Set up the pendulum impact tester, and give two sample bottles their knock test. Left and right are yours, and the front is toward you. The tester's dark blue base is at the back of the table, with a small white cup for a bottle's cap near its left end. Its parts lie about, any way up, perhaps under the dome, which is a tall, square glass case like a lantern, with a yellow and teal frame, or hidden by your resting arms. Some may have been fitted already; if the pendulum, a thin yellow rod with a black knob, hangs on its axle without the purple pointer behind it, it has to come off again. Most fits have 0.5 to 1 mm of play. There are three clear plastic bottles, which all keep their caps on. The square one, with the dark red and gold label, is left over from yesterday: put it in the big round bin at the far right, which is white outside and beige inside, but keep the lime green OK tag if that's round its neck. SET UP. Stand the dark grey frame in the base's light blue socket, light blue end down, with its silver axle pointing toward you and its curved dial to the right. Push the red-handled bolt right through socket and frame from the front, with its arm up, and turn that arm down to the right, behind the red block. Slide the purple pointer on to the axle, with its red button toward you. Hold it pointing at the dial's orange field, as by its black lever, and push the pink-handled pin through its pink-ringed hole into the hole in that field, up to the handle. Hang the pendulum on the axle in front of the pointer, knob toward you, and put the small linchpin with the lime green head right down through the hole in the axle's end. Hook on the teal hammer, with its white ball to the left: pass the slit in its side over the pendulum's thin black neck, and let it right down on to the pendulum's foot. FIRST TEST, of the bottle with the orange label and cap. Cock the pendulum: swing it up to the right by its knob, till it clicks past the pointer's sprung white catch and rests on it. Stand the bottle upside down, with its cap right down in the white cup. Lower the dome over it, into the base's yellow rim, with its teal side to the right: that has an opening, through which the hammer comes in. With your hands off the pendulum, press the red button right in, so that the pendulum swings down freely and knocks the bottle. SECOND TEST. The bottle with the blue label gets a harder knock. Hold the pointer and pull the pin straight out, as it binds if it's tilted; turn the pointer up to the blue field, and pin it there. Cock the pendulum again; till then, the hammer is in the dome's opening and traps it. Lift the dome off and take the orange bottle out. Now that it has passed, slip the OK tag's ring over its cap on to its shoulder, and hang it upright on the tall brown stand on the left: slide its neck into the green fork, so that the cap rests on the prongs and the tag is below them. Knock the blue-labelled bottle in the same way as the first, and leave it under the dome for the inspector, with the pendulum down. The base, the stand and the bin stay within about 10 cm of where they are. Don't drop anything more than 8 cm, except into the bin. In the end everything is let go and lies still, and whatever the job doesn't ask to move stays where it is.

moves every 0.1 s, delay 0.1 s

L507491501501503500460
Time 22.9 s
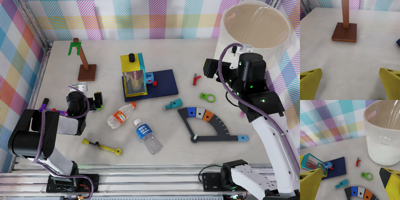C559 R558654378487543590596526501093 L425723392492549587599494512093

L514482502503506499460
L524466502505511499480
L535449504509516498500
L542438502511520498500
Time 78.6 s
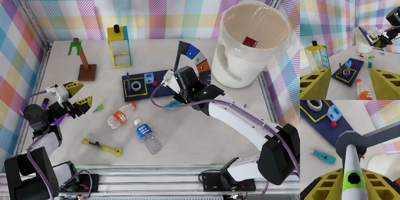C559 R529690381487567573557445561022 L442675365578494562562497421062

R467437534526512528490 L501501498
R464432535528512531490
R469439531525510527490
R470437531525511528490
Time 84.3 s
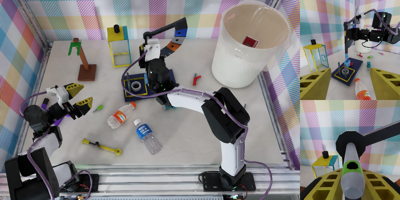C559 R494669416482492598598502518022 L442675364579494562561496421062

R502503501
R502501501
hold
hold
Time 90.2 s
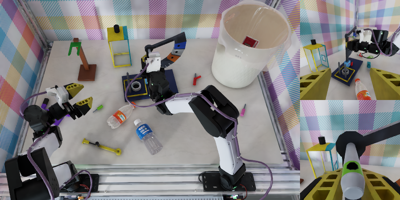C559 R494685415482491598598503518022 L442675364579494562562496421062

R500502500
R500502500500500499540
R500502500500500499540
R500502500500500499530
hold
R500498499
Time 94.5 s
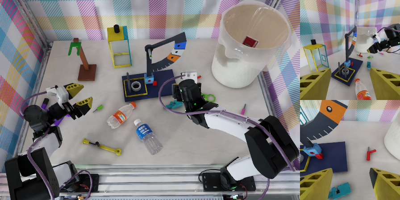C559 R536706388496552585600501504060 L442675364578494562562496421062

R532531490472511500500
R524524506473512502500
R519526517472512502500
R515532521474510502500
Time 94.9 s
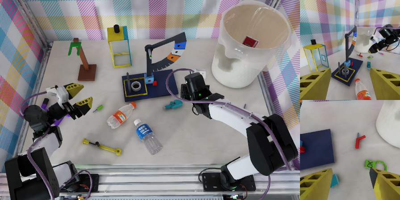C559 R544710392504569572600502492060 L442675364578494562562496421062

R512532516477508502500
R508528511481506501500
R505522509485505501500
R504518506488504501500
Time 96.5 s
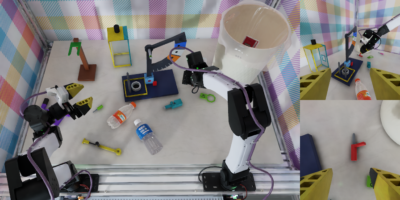C559 R548720406507583555598503482060 L442675364578494562562496421062

R503511494494502499500
R503510495494502499500
R503507496496502500500
R502503497
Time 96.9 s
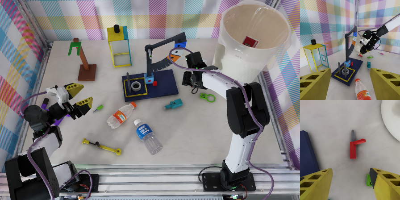C559 R548723405509586551598502481060 L442675364578494562562496421062

R502500498
hold
hold
hold
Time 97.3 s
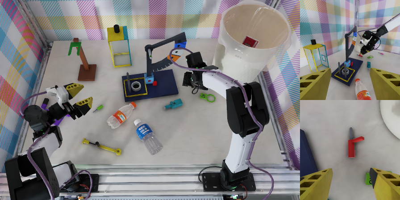C559 R549723405509586550598502480060 L442675364578494562562496421062

hold
R501506505498499500484
R503513510497499500484
R504519513496499500492
R503522511496499499500
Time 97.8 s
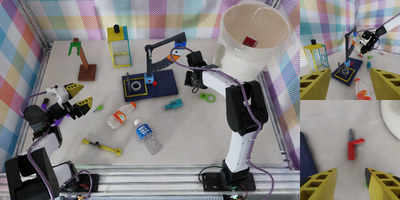C559 R550725407509587548598502478045 L442675364578494562562496421062

R501516508497498499500
R499512508
R499509508
R499509509
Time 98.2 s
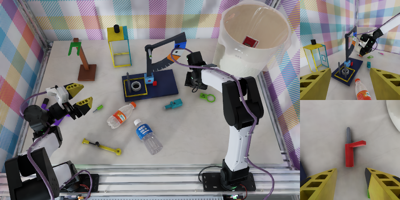C559 R551730408509589545597501477045 L442675364578494562562496421062

R499507508501497499500
R498506510502497500500
R498505511503497500500
R498506513503497500500
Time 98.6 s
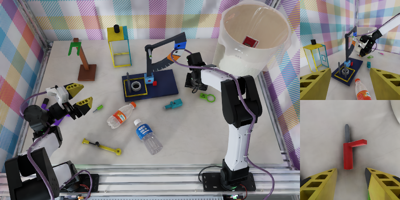C559 R551733408509590543597501477045 L442675364578494562562496421062

R498507513503497499500
R498505512503497499500
R497502510504497499500
R498499509504497500500
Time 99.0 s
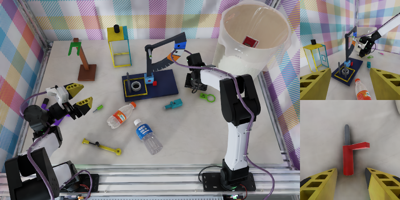C559 R551735409509590543597501477045 L442675364578494562562496421062

R498499509503497500500
R498500508503497499500
R498500507503497499500
R498500506502498499500
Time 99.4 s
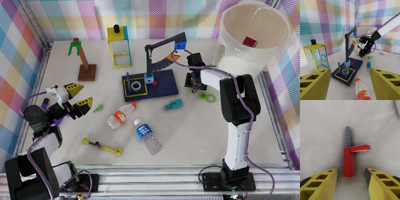C559 R551734410509589545598501478045 L442675364578494562562496421062

R499501504
R499501502
hold
hold
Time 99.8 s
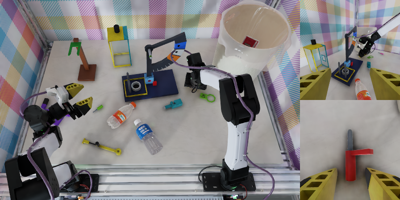C559 R551735411508589545598501480045 L442675364578494562562496421062

hold
hold
hold
hold
R501500500500500500460
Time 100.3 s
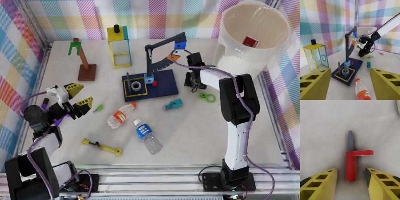C559 R551735412508589546598501480045 L442675364578494562562496421062

R501500500500500500460
R501500500500500500478
R500500500500500500487
R500500500500500500487
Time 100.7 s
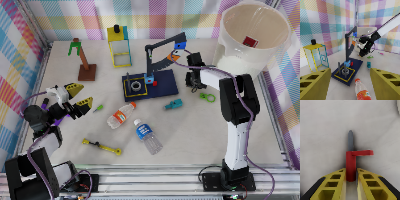C559 R551735412508589546598501480014 L442675364578494562562496421062

R500500500500500500487
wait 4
R500490499
R500480499
R500469498
R501461494
R501457477499500499490
R500453462499499498490
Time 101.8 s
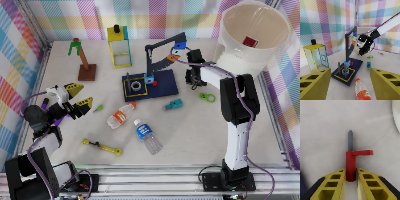C559 R550729412508589545598501480014 L442675364578494562562496421062

R498458451499499497490
R496471443497498496490
R496485442495498495490
R492494444494499493490
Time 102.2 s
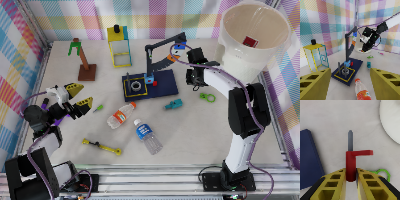C559 R547718401507588547599500485014 L442675364578494562562496421062

R487496448494498492490
R482495450495498491490
R481495453497497489490
R482496455498497488490
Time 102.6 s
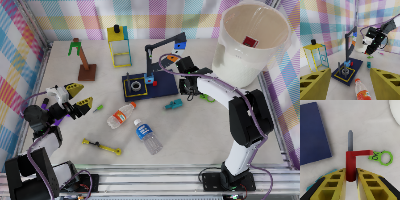C559 R538717388510589545599492493014 L442675364578494562562496421062

R483496457498497487490
R483496459499497486490
R483495461500497485490
R483494463502497485490
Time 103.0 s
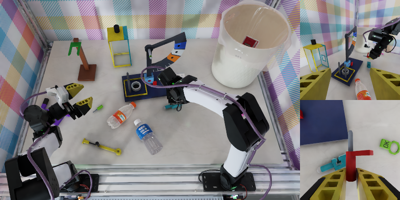C559 R526717377514588546598482503014 L442675364578494562562496421062

R480495470503496485490
R478498475504496485490
R478499479505496484490
R478503490504497486490
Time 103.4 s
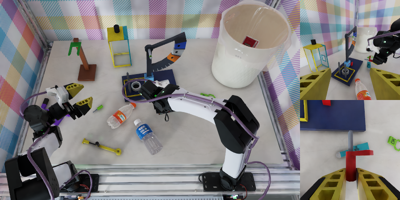C559 R514717369518584551595472513015 L442675364578494562562496421062

R478506501504499488490
R480508509504500490490
R486509512504501490490
R492508511503501491490
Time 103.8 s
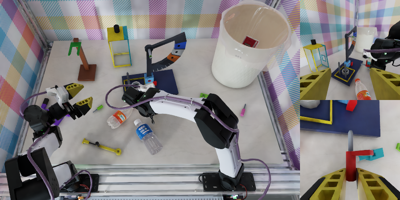C559 R502721372520581555593466516015 L442675364578494562562496421062

R496506510502501492490
R500504509501501493490
R504502505501500493490
R508500506501501493490
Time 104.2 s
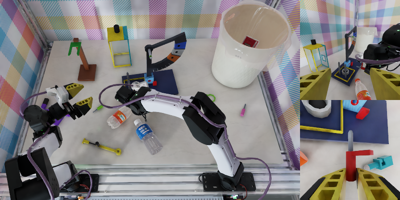C559 R497724376521580556593466515015 L442675364578494562562496421062

R511499506500500493490
R510499508500500493490
R512500508500500493490
R512500509500501493490
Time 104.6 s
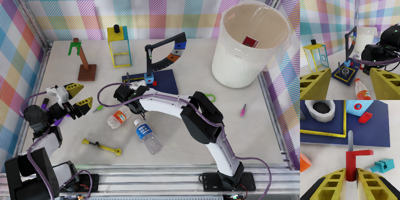C559 R496724378520580557592465516015 L442675364578494562562496421062

R512500509500501493490
R511499507500501494490
R512499503500501494490
R512500500500501494490
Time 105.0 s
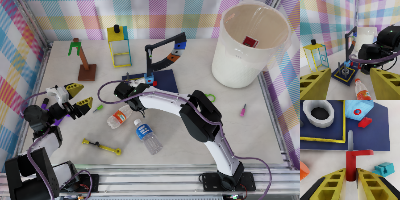C559 R496724381521580557592465516015 L442675364578494562562496421062

R511500500500501494490
R511500500500501494490
R511500500500501494490
R511500499500501494490
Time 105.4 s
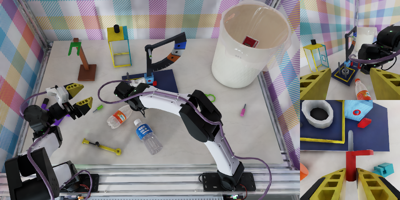C559 R497724381522579557592463515015 L442675364578494562562496421062

R509499499499501495490
R506499499499500497490
R504500499
R502500499
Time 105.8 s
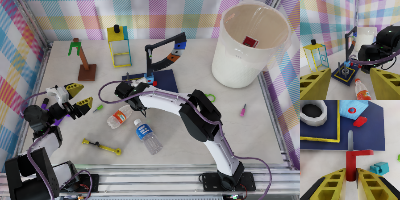C559 R499724381525578557590460515015 L442675364578494562562496421062

hold
hold
R502504505
R503507512501500500490
R503508517
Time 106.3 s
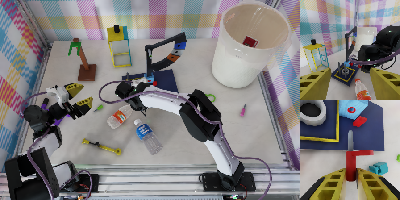C559 R500724382526578556590459516015 L442675364578494562562496421062

R500509520
R496507516
R491502516503500503490
R488498516504499504490
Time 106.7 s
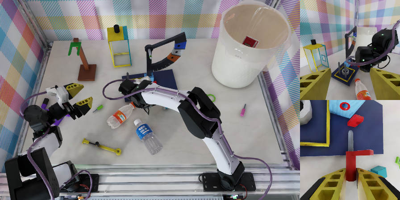C559 R503727385529579554588456516015 L442675364578494562562496421062

R488497516504499504490
R491498513503500504490
R491499513503500503490
R491499514503500503490
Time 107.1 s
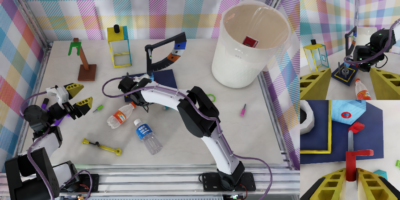C559 R502726388528578555589457515015 L442675364578494562562496421062

R491499514502500503490
R492499513502500503490
R493499510502500503490
R494500506502500503490
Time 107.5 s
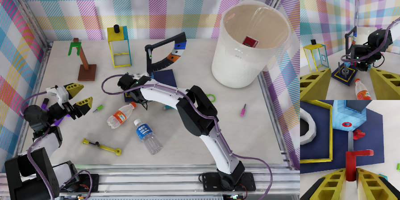C559 R501726391528578556589457515015 L442675364578494562562496421062

R494501504501500503490
R493501504501500503490
R493500504502500503490
R494500503
R496500502
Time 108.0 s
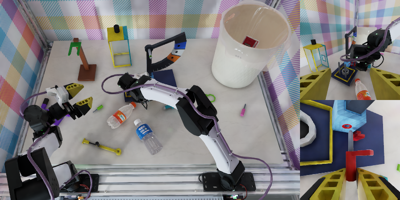C559 R500726392528578556589458515015 L442675364578494562562496421062

R496500502
R497500501
R498501501
R498501500
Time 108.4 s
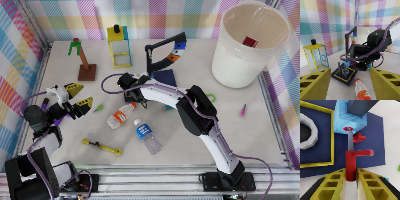C559 R500726392527577557590459514015 L442675364578494562562496421062

hold
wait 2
R499501500
R498501501
R498501501
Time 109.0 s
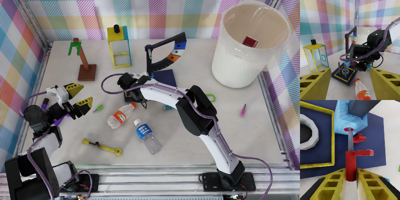C559 R499727392527578557590459514015 L442675364578494562562496421062

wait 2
R499498500
R499498500
R499498500
hold
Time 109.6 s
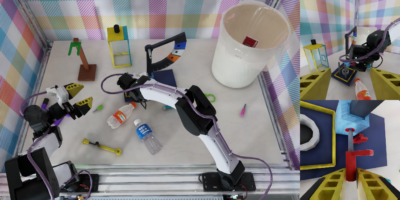C559 R499727393526577557590459514015 L442675364578494562562496421062

hold
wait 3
R501500501
R500500503
R499500505
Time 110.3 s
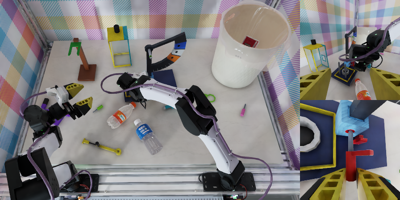C559 R499726393526577558590459514015 L442675364578494562562496421062

R499500506
R500500505
R500499504
R500499502
